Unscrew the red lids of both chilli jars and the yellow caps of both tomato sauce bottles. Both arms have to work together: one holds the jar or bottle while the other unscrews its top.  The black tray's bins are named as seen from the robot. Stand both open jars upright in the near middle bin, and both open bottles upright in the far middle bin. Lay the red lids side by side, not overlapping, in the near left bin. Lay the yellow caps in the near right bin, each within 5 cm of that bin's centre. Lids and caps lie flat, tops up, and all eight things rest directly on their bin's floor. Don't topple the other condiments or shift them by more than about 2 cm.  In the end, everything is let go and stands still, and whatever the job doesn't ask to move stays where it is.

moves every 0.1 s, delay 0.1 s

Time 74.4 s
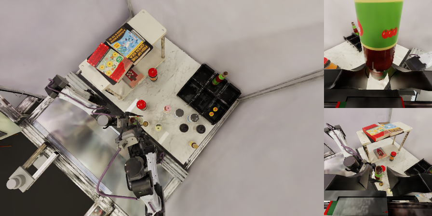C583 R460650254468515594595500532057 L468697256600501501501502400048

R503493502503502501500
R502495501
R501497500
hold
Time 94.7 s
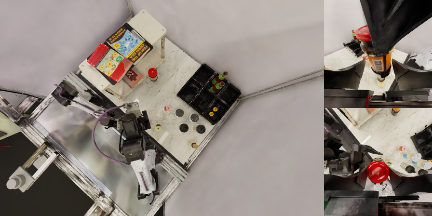C583 R465682257488583555597499523067 L470700253599484499499503400086

R498487500506499502490 L503493503
R499492500504499501490 L502495501
R500496500 L501497501
R499498502 L500498501
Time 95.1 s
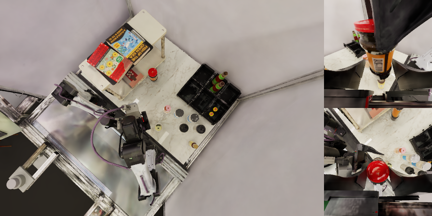C583 R464679256486580558597500523067 L470699254599483500500502400086

R499499503
R499499503
R500500503
R500500503
R500500503
R500500502
R499500502
R500501502
hold
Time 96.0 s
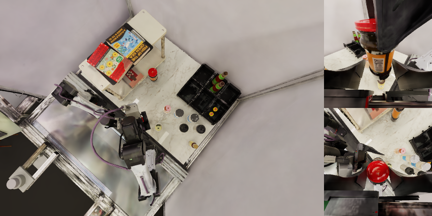C583 R464679256486580559597500524067 L471698254598483500500502400086

hold
hold
hold
hold
L500501499500499500460
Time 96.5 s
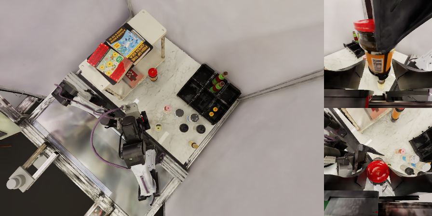C583 R464679257486579559597500524067 L471698254598482500500501400086

L500501499500499501460
L500501499500499500472
L500500499501499501484
L500501499501499501484
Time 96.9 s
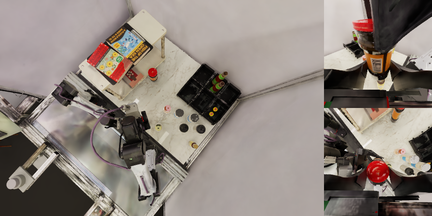C583 R464679257486579559597499524067 L471698254598482499500501400063

L500501499500500501484
R500501499500500500514
R500500499500500500513 L501500500
R500500499500500500512 L500501500
R501504495497501500500 L499489499498501496490
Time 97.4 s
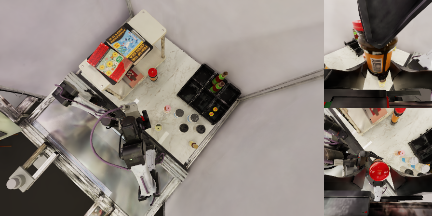C583 R464677259485576563597499524079 L471705254600491501502507400063

R502500492495501499500 L497472504500501493490
R502494492495501499500 L495465509505502492490
R502483493495500499500 L492462520520503496490
R502478493494500499500 L489458531533504500490
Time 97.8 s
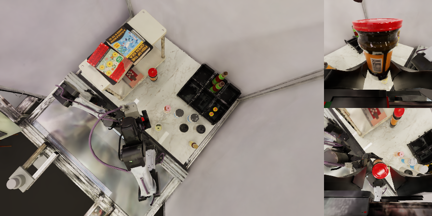C583 R464673259485575565597499524079 L471706255600494499500516401063

R502484491492504503507 L488459537538503501490
R503493488492508506507 L489465536539503502490
R505507482488519514505 L491478524532503503490
R506512481485529522500 L494488513525504503490
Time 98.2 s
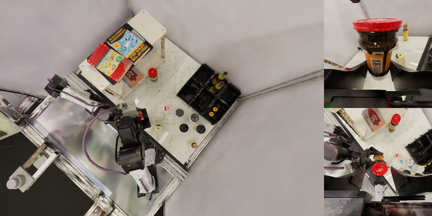C583 R464666259484574566598504519085 L468697266600500497498548413063

R505514481484538530500 L497489505515504501490
R503515481483543536500 L499482502507503497490
R501517481482544538500 L499473503501502493490
R499517483483544538500 L500468503497501490490
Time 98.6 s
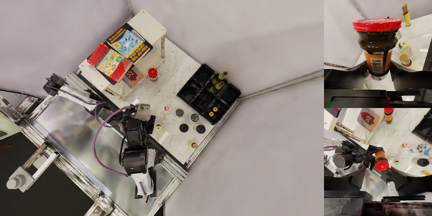C583 R467667256488575565593532480085 L467703267599511494488562422063

R497516485484538534500 L501465503496501489490
R496515487485533531500 L501464504495500489490
R496512490487524524500 L501465504495500489490
R496512491489518518500 L501470502495500490490
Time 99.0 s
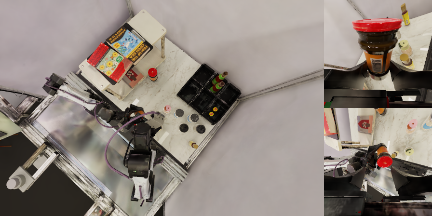C583 R468668254488575565568554449085 L467701268599509493489562422063

R496512492490510512500 L502477500495500492490
R497513493491506508500 L503485499497500495490
R498512494492504505500 L502492498498500497490
R498512494492502504500 L502498499
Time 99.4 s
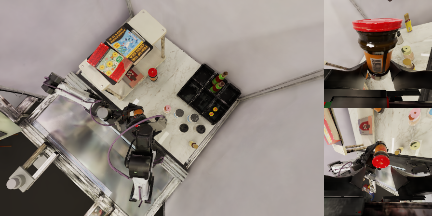C583 R467668253487576564559558444085 L467694268600501493494560420063

R499512494492502503500 L501502499
R499512494492501502500 L501504499
R499511494493501502500 L500505499
R500508495495501501500 L500506499
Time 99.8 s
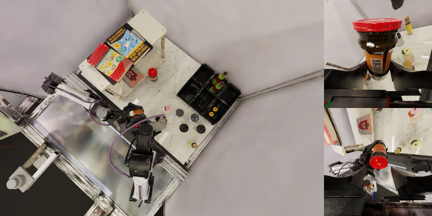C583 R467670252486578561558557441085 L467693268600500493495559420063

R500505497496501501500 L500506499
R500502499 L500505499
L500505499
L500505499
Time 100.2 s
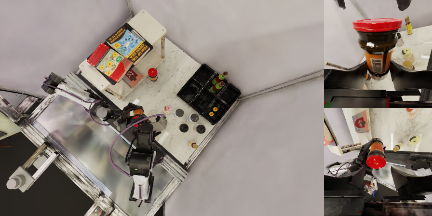C583 R467671251486580558556555438085 L467693268600500493495559420063

R501498501 L500505499
R500498501 L500505499
R500498501 L500505499
R500498501 L500505499
R500498501 L500505499
L500505499
R500498501 L500504499
L500503500
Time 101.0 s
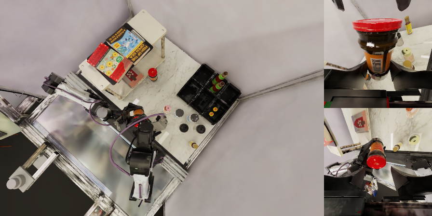C583 R467671252486580558556555438085 L467694268600500493494559420063

L500502500
hold
hold
hold
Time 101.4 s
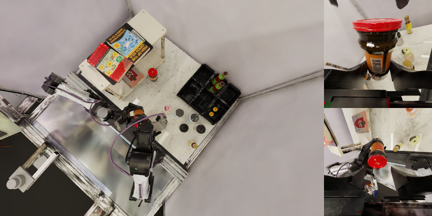C583 R467671252486580558556555438085 L467694268600501493494560420063

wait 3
R499505505499499500500
R498511509498499500500
R498515512
R497519513
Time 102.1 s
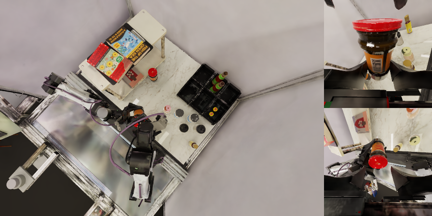C583 R467672253485580558556555439085 L467694268600501493494560420063

R498514510
R500508507
R501504504
R501505502
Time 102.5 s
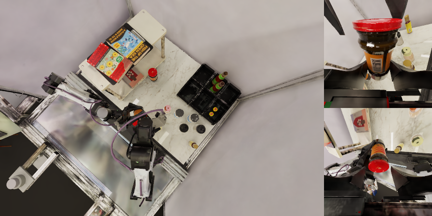C583 R466674255484580557556555439085 L467694268600501493494560420063

R501505501499501499464
R501506500499501499464
R501505500499501499475
R499503501500500500485
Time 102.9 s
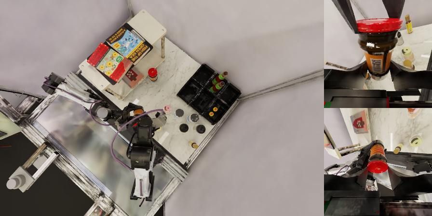C583 R466675255486581557556554438066 L467695268600501494494560420063

R499502501499499500485
R499501501499499500485
R499501501500494497490
R499501501501490493490
R499500501503479485490
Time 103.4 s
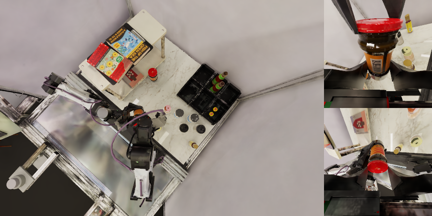C583 R466675255486581558557554438066 L467695268600502494494560420063

R498499500506468478490
R499498500507460472490 L500498499
R499498499508456469490 L500498498
R500498498508454467490 L500498498
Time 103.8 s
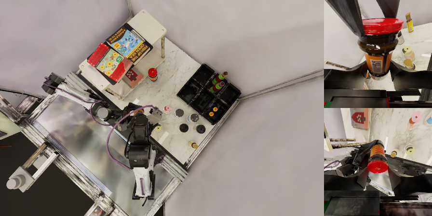C583 R465676256487581557583541462065 L467695268600502495494560420063

R500497498508455468490 L500497498
R501498499508455468490 L500497498
R501497499508455468490 L500497498
R501497500508455468490 L500496499
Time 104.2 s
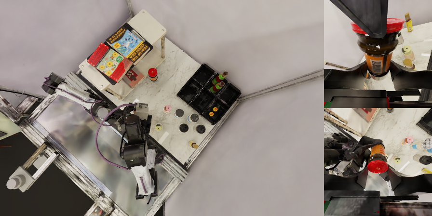C583 R464676255487581557599514503065 L467696268600503494493560421063

R501497501508455468490 L500496500
R501497501508455468490 L500496501
R501498501508456468490 L500496500
R501498502508456468490 L500496500
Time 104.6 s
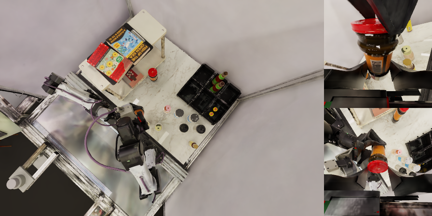C583 R464676255487582556588483545065 L467696268600503493493560421063

R502499502508456469490 L500496500
R502500502508457469490 L500497501
R502500502508457469490 L500497501
R501501502507462472490 L500498501
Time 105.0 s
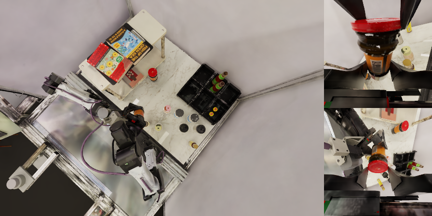C583 R464676254487581557555458572065 L467695268600502493493560421063

R501501503506466474490 L500497500
R502495499504475481490 L500497500
R502489495502482486490 L500497500
R503485492503489492490 L500497500
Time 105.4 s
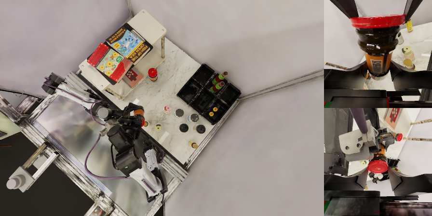C583 R464675253487581557524447581065 L467695268600502493494560420063

R504482489504493497490
R505487490503496499490 L499502502
R505490491 L499505503
R505493492 L499506503501498503490
